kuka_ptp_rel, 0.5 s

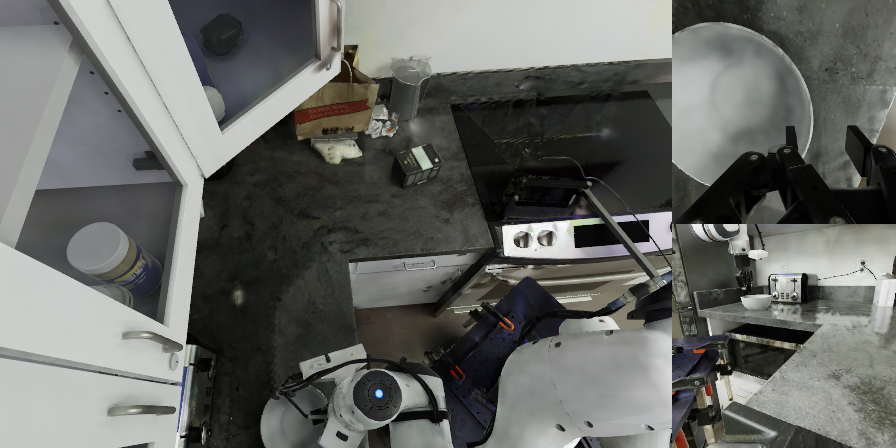R joints 55 0 0 -145 5 156 -109, 290 414 102, 8 18 -98, -38 -90 -19, 43. Camera 291 417 1031, 35 -30 -89, -64 -77 0

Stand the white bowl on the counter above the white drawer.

PTP_REL {A1 -0.29, A2 7.38, A3 0.57, A4 1.50, A5 1.29, A6 5.89, A7 -1.19}
GRIP(38.2)
